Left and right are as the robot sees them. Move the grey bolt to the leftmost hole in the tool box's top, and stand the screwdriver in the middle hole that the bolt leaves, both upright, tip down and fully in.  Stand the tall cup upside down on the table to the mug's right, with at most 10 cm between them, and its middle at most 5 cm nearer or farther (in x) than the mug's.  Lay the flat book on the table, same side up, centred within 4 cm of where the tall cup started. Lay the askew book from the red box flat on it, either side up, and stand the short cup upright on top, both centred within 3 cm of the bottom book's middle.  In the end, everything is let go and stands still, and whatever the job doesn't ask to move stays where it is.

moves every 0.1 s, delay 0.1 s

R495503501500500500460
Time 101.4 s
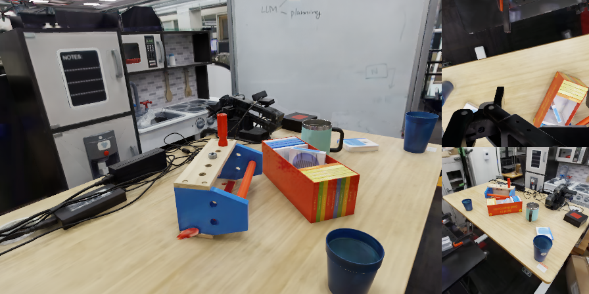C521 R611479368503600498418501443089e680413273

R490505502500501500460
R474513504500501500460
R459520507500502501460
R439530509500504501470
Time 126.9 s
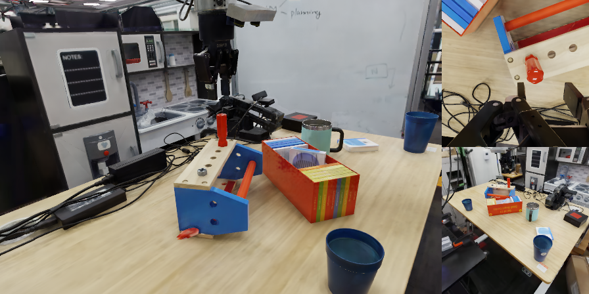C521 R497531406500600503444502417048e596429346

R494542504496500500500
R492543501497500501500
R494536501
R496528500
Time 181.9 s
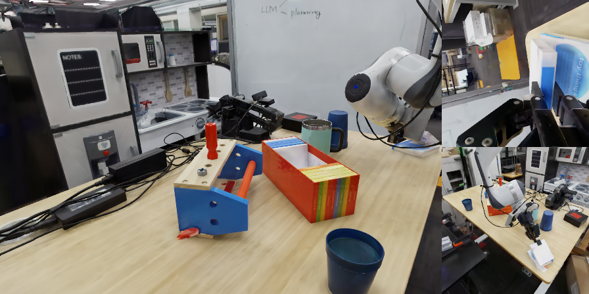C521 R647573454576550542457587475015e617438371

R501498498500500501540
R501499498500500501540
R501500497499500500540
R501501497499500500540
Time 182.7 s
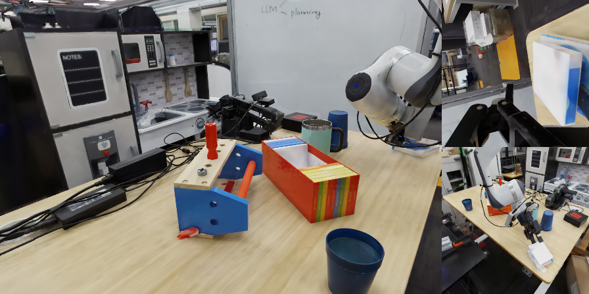C521 R647573454576550542457587475074e617437371

R488505493500500501509
R486501493
R486496492
R485484490
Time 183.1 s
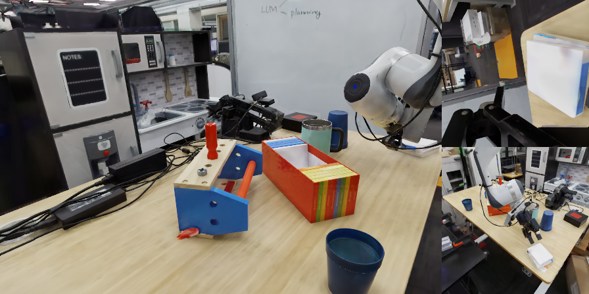C521 R644574453575551543456586474088e617437370

R484474487
R476466473498501503500
R468462460495502506500
R460458445492501509500
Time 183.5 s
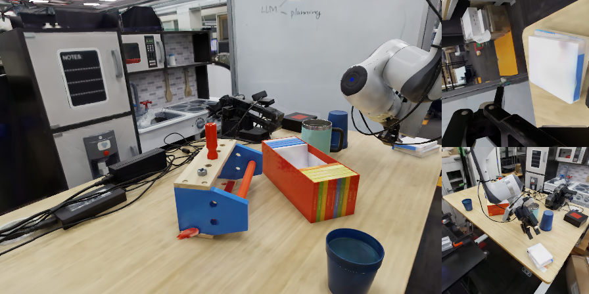C521 R639568450573552543454585475088e617432366

R454456435490501512500
R452455429490500513500
R451456426489500515500
R449462424489499516500
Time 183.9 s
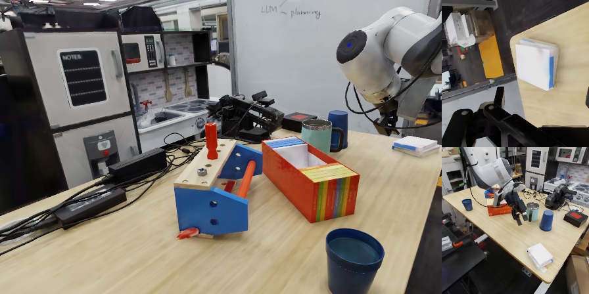C521 R625557434568562539445578471088e620418354

R448467424488499516500
R447474424488499516500
R445480424488499517500
R444488425489498517500
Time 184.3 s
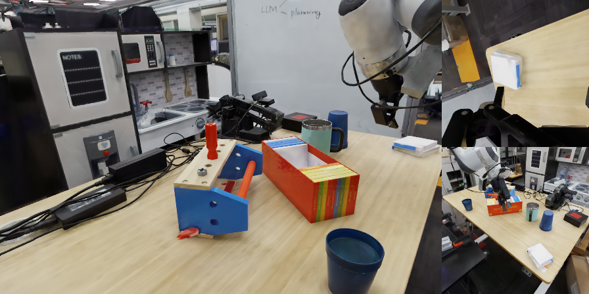C521 R610547412558575532434566464088e625407338

R443493425489498517500
R442497425489498517500
R441498426489499517500
R440500427490499517500
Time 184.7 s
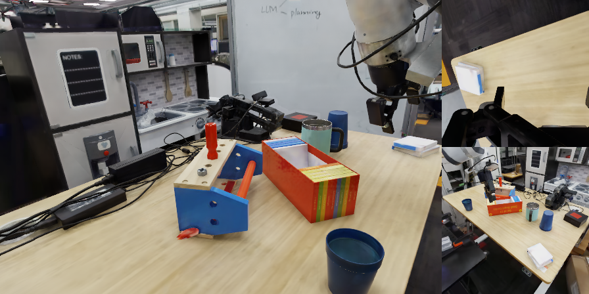C521 R594545390546585525425552459088e629402326

R439501428490499517500
R439505428490498517500
R438508428490498517500
R438513429489499517500
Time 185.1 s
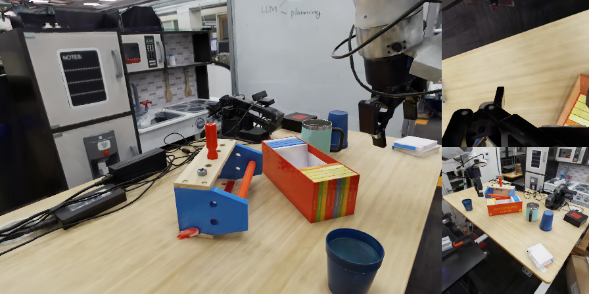C521 R577546368532593518419537455088e629400319

R438517429489499517500
R439520431489500517500
R439524432490501517500
R443527437490502515500
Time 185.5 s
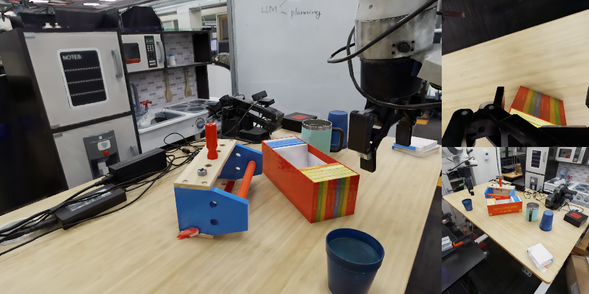C521 R561550347516598510416519450088e627400316

R447529442490502513500
R455530453491502511500
R460530463492503509500
R468527476494503506500
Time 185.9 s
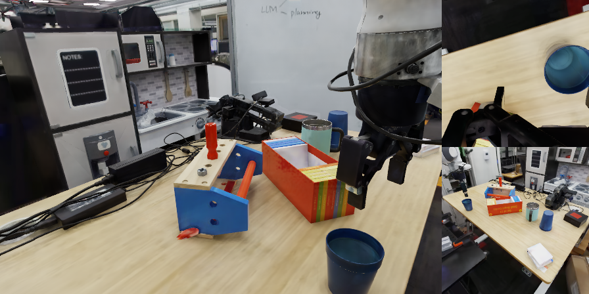C521 R550557331505600504415506448088e620403318

R474523486496503504500
R478517494498502503500
R481511498498502503500
R482507500499502502500
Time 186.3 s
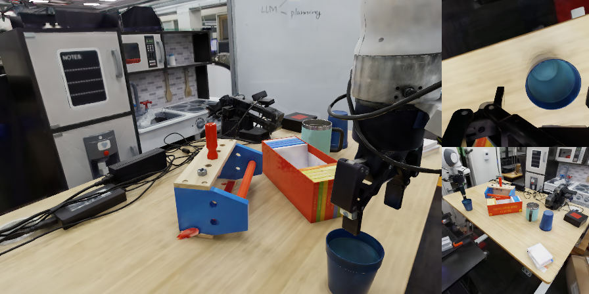C521 R547562327502600500414502449088e615405322

R483504500499502502500
R484503500
R485503500
R487504499
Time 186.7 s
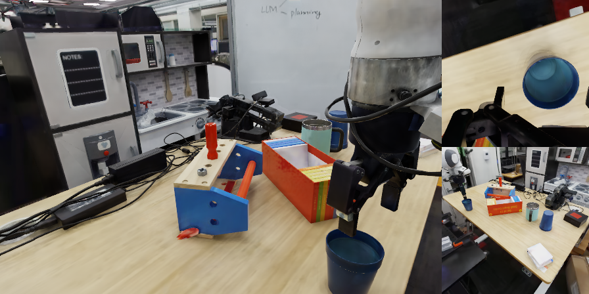C521 R546562327501600500414501449088e614406322

R491504499
R495503499
R498502500
hold
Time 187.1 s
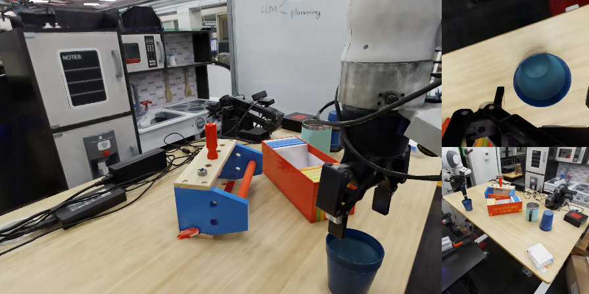C521 R543564326500600499413500450088e611407323

hold
R501498500
R501498500
R501498500
R501498500
R501498501
R501498501
R501498501
R500500500
R500503500
R499511500
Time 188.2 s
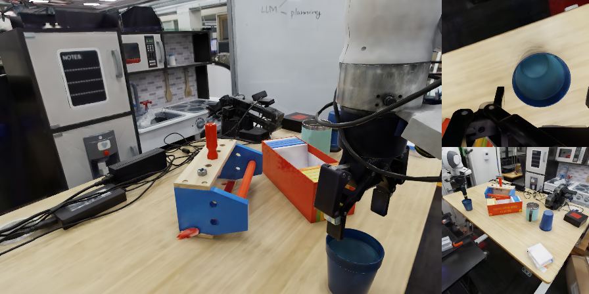C521 R543564326500600499413500450088e611408324

R498518499
R498528498
R498537497
R499536497
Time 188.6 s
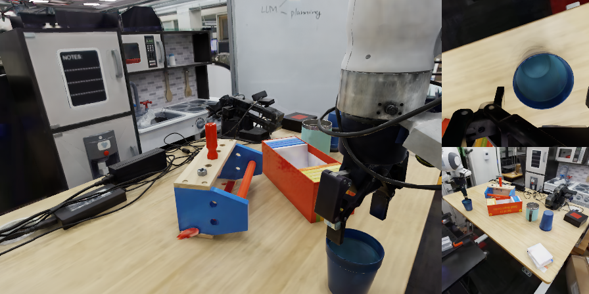C521 R543567327500600501413500450088e609409324

R499533498
R498523499
R497515500
R496509500
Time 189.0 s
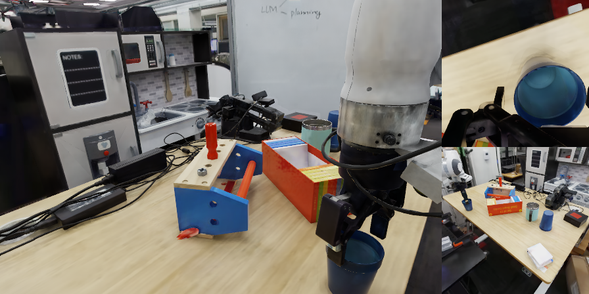C521 R544574326500600500413500450088e603413326

R497506500
R497505500
R498505500
R498505500
